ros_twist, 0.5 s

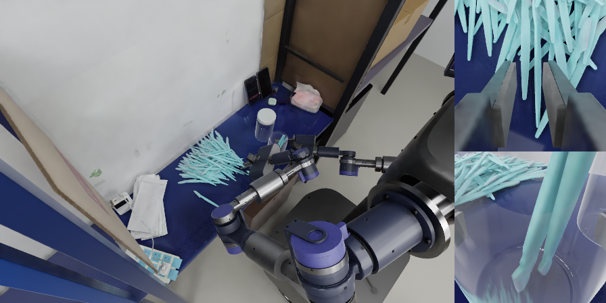R 433 -25 60, 83 48 -28, 50 -87 0, 84. L 463 157 81, 60 24 -77, 38 -93 1, 17. Camera 85 635 1160, 38 -38 -84, -70 -71 0

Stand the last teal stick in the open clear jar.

right_twist: {linear: {x: 0.000, y: 0.000, z: 0.000}, angular: {x: 0.00, y: 0.00, z: 0.00}}
right_gripper: {position: 0.080}
left_twist: {linear: {x: 0.003, y: 0.003, z: -0.017}, angular: {x: 0.02, y: 0.01, z: -0.01}}
left_gripper: {position: 0.016}
